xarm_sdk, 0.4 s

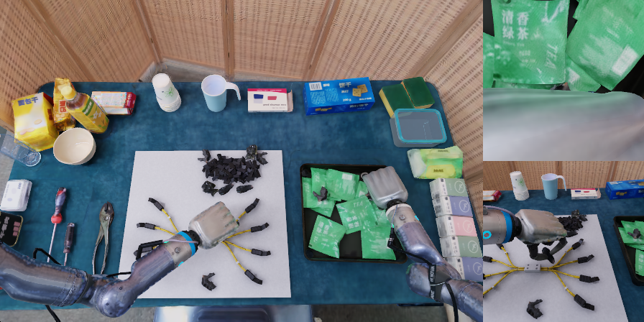R 447 -407 26, 0 0 -100, 95 32 0, 49, tips -26 84 126, -39 127 140, -48 81 99, -53 75 77, -67 75 62. L 323 30 67, -9 -5 -100, 57 -82 -1, 9, tips -3 93 113, 16 106 141, 21 86 90, 34 80 75, 51 84 68. Camera 222 -29 840, 37 1 -93, 1 -100 0
right.set_servo_cartesian([447.0, -407.2, 25.9, 179.9, -0.1, 108.8])
right.set_gripper_position(415)
right.move_thumb(-25.9, 84.0, 126.0)
right.move_index(-38.6, 127.2, 139.7)
right.move_middle(-48.0, 80.8, 98.7)
right.move_ring(-53.2, 75.3, 77.3)
right.move_little(-67.2, 75.3, 62.1)
left.set_servo_cartesian([322.5, 30.1, 66.5, -179.6, 5.7, 34.9])
left.set_gripper_position(73)
left.move_thumb(-2.6, 93.1, 112.9)
left.move_index(15.6, 106.1, 141.3)
left.move_middle(21.0, 85.7, 90.0)
left.move_ring(34.0, 79.6, 75.2)
left.move_little(50.9, 83.6, 68.4)

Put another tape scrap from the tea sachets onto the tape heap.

right.set_servo_cartesian([445.9, -407.4, 24.7, 179.9, 0.0, 108.8])
right.set_gripper_position(210)
right.move_thumb(-24.9, 86.8, 122.6)
right.move_index(-38.6, 123.1, 139.0)
left.set_servo_cartesian([375.0, 49.3, 66.8, -179.8, -0.8, 34.3])
left.set_gripper_position(0)
left.move_thumb(-2.6, 93.1, 113.0)
